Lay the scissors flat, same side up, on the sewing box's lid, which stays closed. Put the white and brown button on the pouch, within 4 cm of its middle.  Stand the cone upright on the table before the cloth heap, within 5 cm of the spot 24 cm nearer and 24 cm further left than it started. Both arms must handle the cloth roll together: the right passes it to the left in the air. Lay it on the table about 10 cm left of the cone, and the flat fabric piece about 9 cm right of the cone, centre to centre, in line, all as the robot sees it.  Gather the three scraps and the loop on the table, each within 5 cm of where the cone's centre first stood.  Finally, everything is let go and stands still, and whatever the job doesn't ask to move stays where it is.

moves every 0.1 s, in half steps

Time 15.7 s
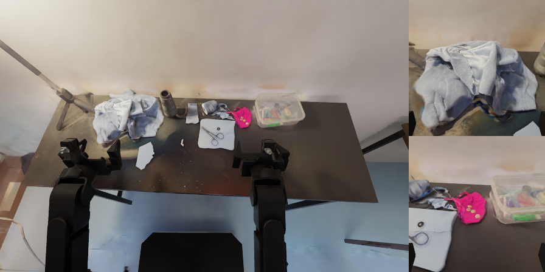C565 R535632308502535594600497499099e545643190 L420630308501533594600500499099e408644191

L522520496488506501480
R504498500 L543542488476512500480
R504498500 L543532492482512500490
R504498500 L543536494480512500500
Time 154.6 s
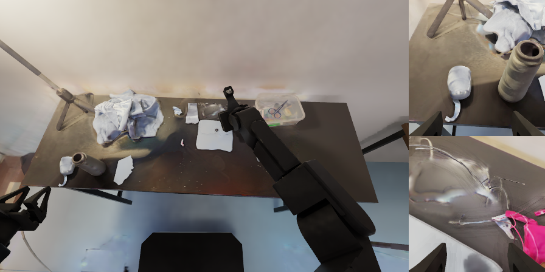C565 R518658344477582553592501538049e570605255 L386629273499550587600500501055e355603161

R510490505
R501490506
R500492504
R500494502
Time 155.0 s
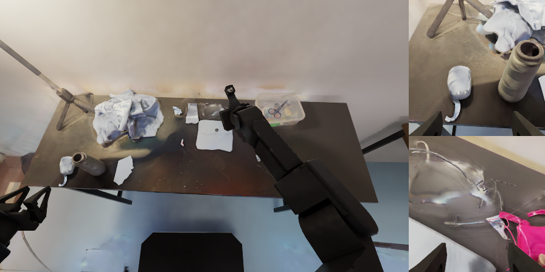C565 R519657345478581554592500539049e571604255 L386629273499550587600500501055e355603161

hold
hold
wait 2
R506504504500486500495
R507504507500474500495
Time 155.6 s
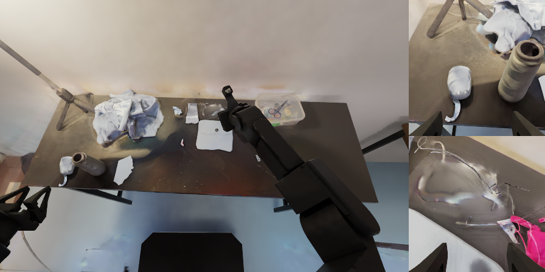C565 R516657345471581552588501547046e571603255 L386629273499550587600500501055e355603161

R527508516498476498495
R533510517498476498495
R531514517498476496495
R527516514498476496495
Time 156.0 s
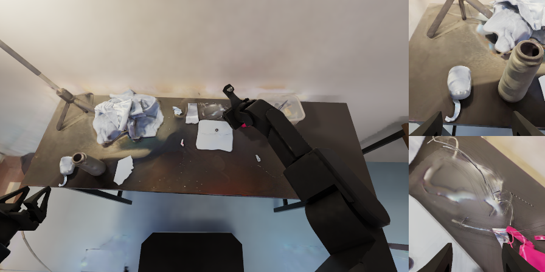C565 R518657346460580544575501566038e572597259 L386629273499550587600500501055e355603161

R525518514498484496495
R519522514498490498495
R505522508498490500495
R497522508496496498495
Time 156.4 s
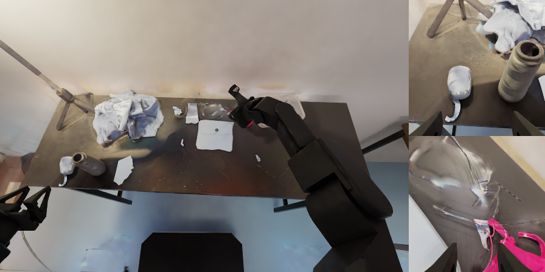C565 R524660348458581540569500572031e571593262 L386629273499550587600500501055e355603161

R489518507498500498495
R488516505
R486512501
R486508501
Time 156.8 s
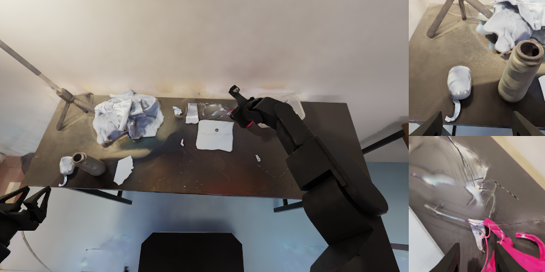C565 R524661349458581541570500572027e569593263 L386629273499550587600500501055e355603161

R486506501
R484506501
R484504501
R482504500
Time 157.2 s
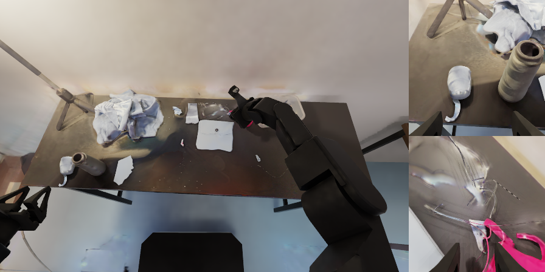C565 R523662349458581540569500572027e569593263 L386629273499550587600500501055e355603161

R486502501
R496502500
hold
hold
R500506500
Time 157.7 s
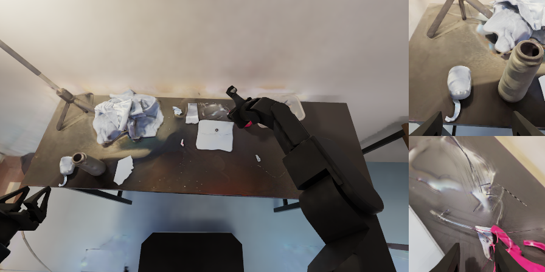C565 R522662349458581540569500572027e568593264 L386629273499550587600500501055e355603161

R500512502
R496520500
R494522499
R494516499
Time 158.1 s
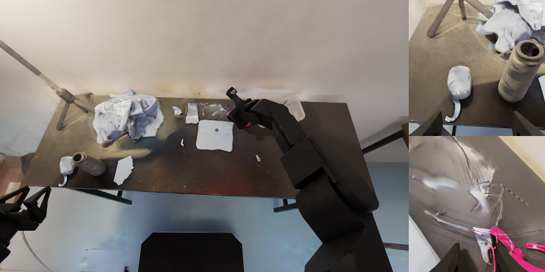C565 R522664350457581541569500572027e566594265 L386629273499550587600500501055e355603161

R498516498
R496516496
R495512494
R495510494
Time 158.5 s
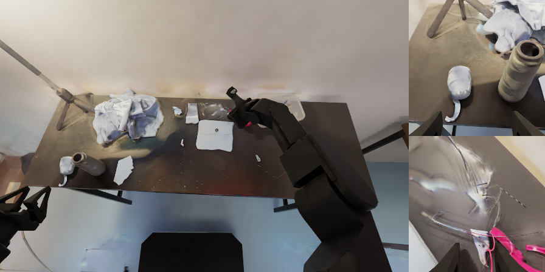C565 R522664350457581541569500573027e566593265 L386629273499550587600500501055e355603161

R495508494
R495508494
R495506494
R495506494
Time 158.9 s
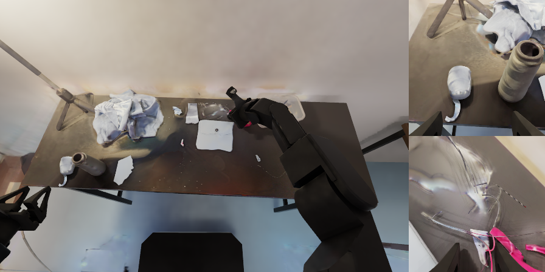C565 R522664350458581541569500572027e566593265 L386629273499550587600500501055e355603161

R495506494
R497508494
R497508494
R497508494
R497506494
R497506494
R497504494
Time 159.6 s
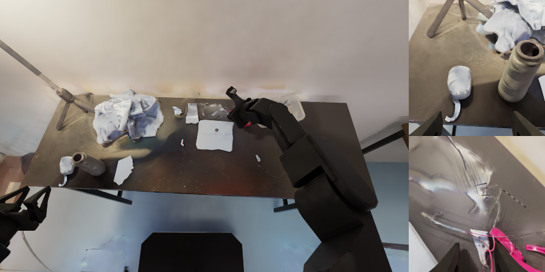C565 R522664350458581541569499572027e566593265 L386629273499550587600500501055e355603161

R497504494
R499502494
R501500494
R500498496
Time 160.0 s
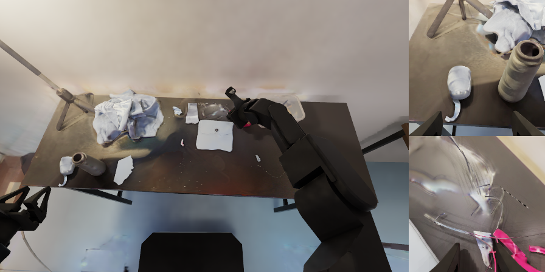C565 R521664350458581540569500572027e566593265 L386629273499550587600500501055e355603161

R504498498e494502501
R506498499e494502501
R506500499e494502501
R504500498500500502495
R502500496500500502495
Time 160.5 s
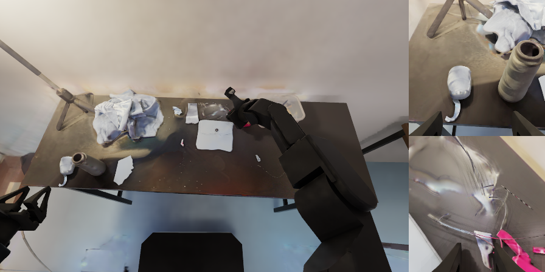C565 R521664349458581540568500573024e566594265 L386629273499550587600500501055e355603161

R502502498500500500495
R500504496500500500495
R494504498500502500495
R488502499500504500495
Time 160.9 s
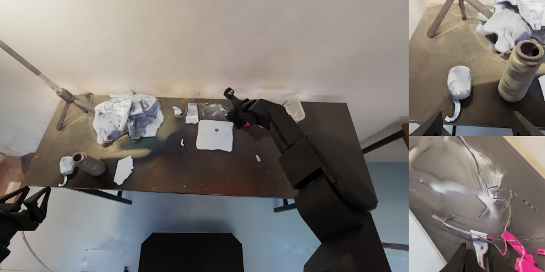C565 R520664349458581540569500573017e566594265 L386629273499550587600500501055e355603161

R482502500500504502495
R476504500500502502495
R470504501500502502495
R466504503
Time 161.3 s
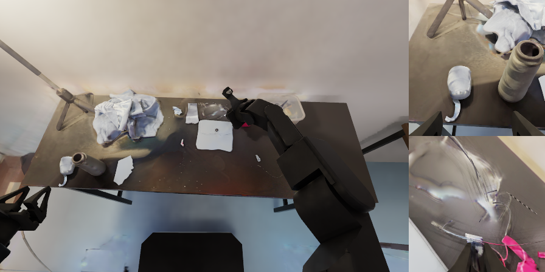C565 R519664350460582542571499571009e565595264 L386629273499550587600500501055e355603161

R464504501
R466502503
R471498506
R475492508500502500500
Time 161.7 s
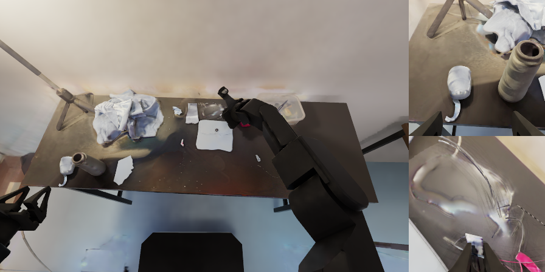C565 R515664350459581541571499571009e563595265 L386629273499550587600500501055e355603161

R477488508
R476488504
R484488505
R492492505
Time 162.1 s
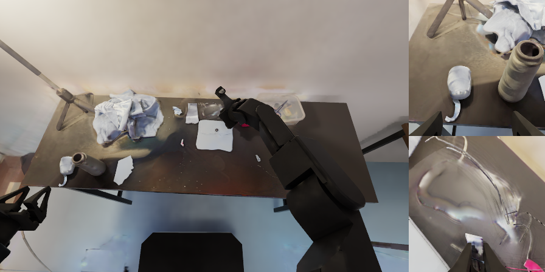C565 R513664350460582541571500571009e562596265 L386629273499550587600500501055e355603161

R493494507
R493496507
R493496507
R498496506
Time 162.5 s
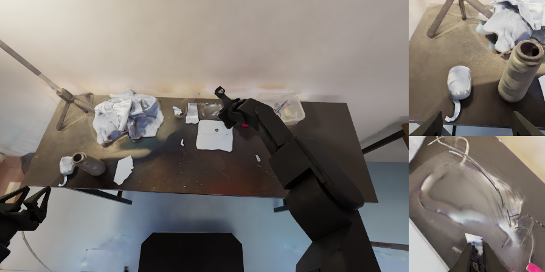C565 R512664350459581541571500571009e562596266 L386629273499550587600500501055e355603161

R499496506
R499498506
R499498506
R499498506
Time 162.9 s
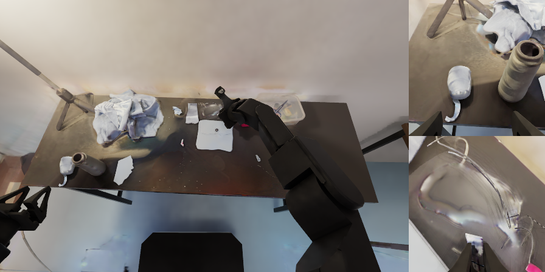C565 R512664350459581542571500571009e562596266 L386629273499550587600500501055e355603161

R499498506
R498498506500500500515
R498496506500500500515
R496496504500500500509
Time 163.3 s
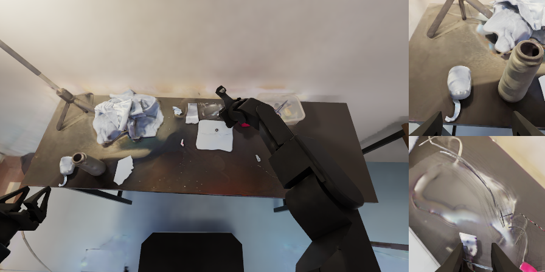C565 R513664351460581542572500570022e561595266 L386629273499550587600500501055e355603161

R492496501
R492496501
R492496501
R488494505500492502500
R483494509500488502500
R491492513500488498500
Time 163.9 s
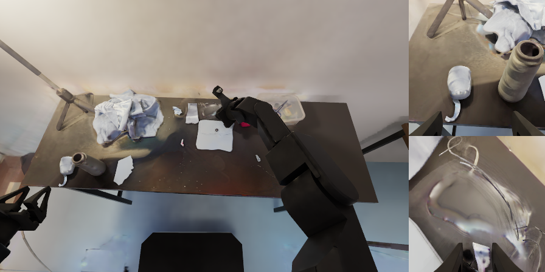C565 R509664351455581538566502575023e559594268 L386629273499550587600500501055e355603161

R499496514500488496500
R513500515
R521496514
R520498506
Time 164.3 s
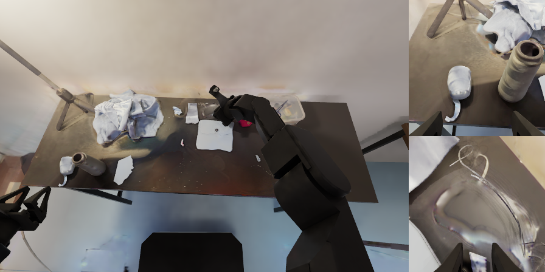C565 R508664352454581535562502578023e555592271 L386629273499550587600500501055e355603161

R516498505
R516502505
R516504505
R516504505
